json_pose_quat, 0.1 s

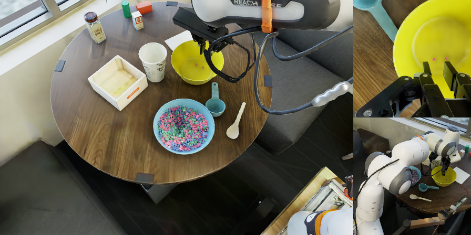R 599 -71 112, -2 2 -100, 97 26 -1, 24. Camera 264 332 666, 35 -30 -89, -64 -77 0
{"arm": {"position": [0.599, -0.071, 0.112], "rotation": [0.013, -0.608, -0.794, -0.004], "gripper": 0.024}}

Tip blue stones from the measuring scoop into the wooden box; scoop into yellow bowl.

{"arm": {"position": [0.516, -0.068, 0.109], "rotation": [0.133, -0.549, -0.819, -0.101]}}
